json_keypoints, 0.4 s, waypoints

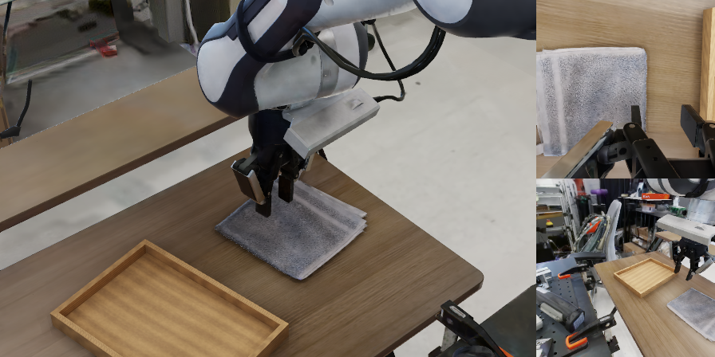R 632 -58 126, -3 5 -100, -20 98 5, 42. Camera -75 484 910, 61 -46 -64, -60 -80 0
{"arm": {"points": [635.4, -63.8, 245.8, 637.9, -88.3, 124.3, 625.7, -27.7, 127.6]}}

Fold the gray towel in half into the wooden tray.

{"arm": {"points": [670.6, -59.9, 134.4, 674.8, -82.1, 12.5, 661.3, -21.4, 17.0]}}
